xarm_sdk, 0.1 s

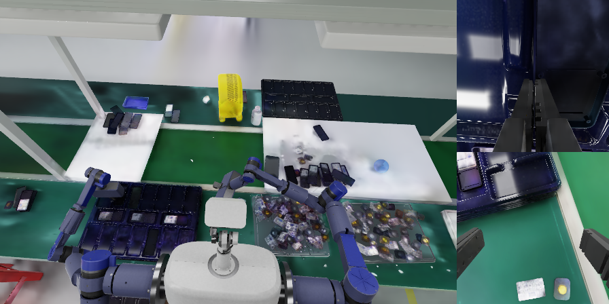R 436 63 181, 14 49 -86, 96 -28 0, 73. L 423 629 51, 1 0 -100, 9 -100 0, 1. Camera -83 -14 1308, 56 3 -83, 6 -100 1
right.set_servo_cartesian([436.1, 63.3, 181.4, 179.9, -30.5, 73.9])
right.set_gripper_position(761)
left.set_servo_cartesian([423.2, 629.5, 50.5, -180.0, -0.4, 5.0])
left.set_gripper_position(13)

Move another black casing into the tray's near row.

right.set_servo_cartesian([434.9, 64.3, 179.6, 180.2, -30.6, 73.6])
right.set_gripper_position(766)
left.set_servo_cartesian([423.0, 629.8, 55.5, -179.9, -0.4, 5.0])
left.set_gripper_position(0)
